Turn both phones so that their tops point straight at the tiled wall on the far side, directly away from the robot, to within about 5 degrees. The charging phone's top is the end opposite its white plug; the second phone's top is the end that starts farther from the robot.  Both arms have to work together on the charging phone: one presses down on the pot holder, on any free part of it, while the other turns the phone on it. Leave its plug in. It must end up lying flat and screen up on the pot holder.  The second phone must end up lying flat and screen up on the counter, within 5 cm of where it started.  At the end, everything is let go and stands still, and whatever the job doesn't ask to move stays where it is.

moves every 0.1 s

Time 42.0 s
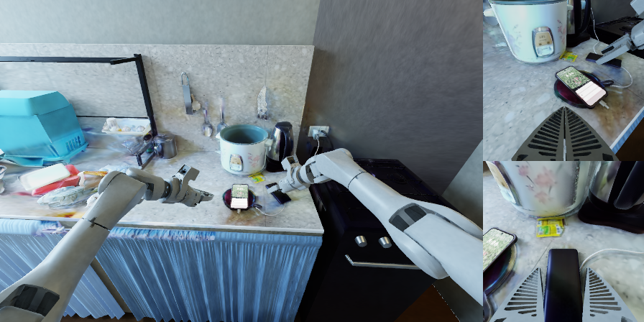C532 R547655430476577559592500538079e580582299 L474642402548566558577500436000e409588274 E500533

R500503499500500500492
R500502499500500500492
R501502499500500500492
R501503499499500500492
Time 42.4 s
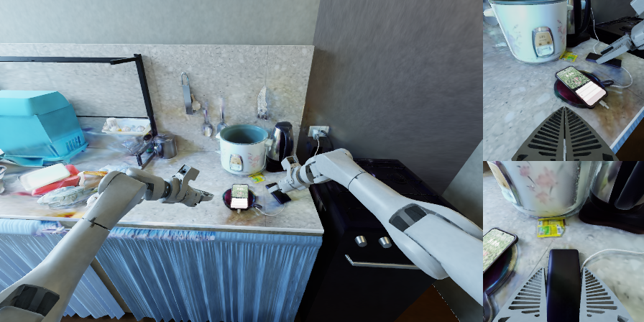C532 R546655430476577559592500538065e580582299 L474642402548566558577500436000e409588274 E500533

R501502500500500500492
R501501500500500500492
R500500501500500500492
R500501500500500500495
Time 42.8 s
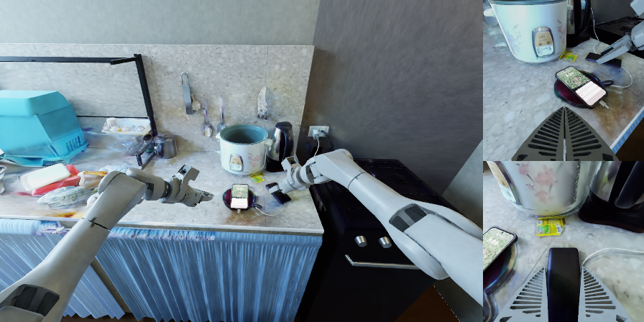C532 R547655430476577559592500538061e580582299 L474642402548566558577500436000e409588274 E500533

R500500500500500500495
R500500501500506500506
R501501501500511500500
R496504497499514501500
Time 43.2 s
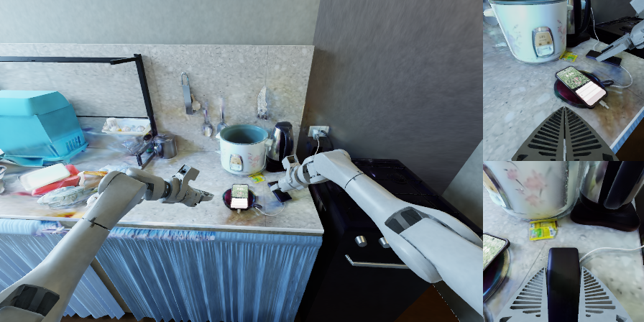C532 R549654431483576562596498528061e577584298 L474642402548566558577500436000e409588274 E500533

R495505495499516501500
R494505494499517501500
R492506494498517502500
R492506495498514502500
